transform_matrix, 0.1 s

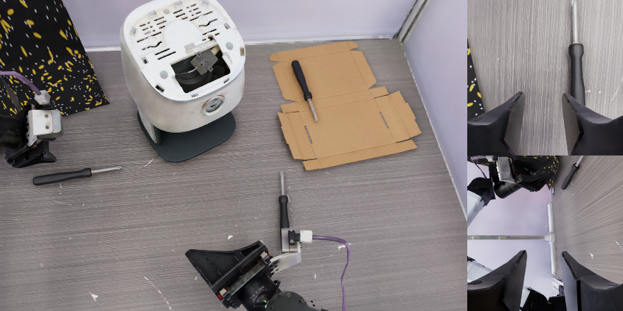R 188 5 167, 79 59 -17, -4 -23 -97, 34. L 440 300 76, 23 -68 -70, -97 -15 -18, 41. Camera -2 2 866, 47 -7 -88, -3 -100 7
right matrix: 0.609 -0.039 0.792 0.188 -0.776 -0.232 0.586 0.005 0.161 -0.972 -0.172 0.167; gripper: 0.034
left matrix: -0.016 -0.972 0.235 0.440 -0.719 -0.152 -0.678 0.300 0.695 -0.179 -0.696 0.076; gripper: 0.041

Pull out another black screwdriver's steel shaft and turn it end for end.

right matrix: 0.562 0.002 0.827 0.162 -0.827 0.003 0.562 0.023 -0.001 -1.000 0.003 0.206; gripper: 0.036
left matrix: 0.030 -0.981 0.191 0.424 -0.679 -0.160 -0.716 0.293 0.733 -0.108 -0.671 0.068; gripper: 0.042
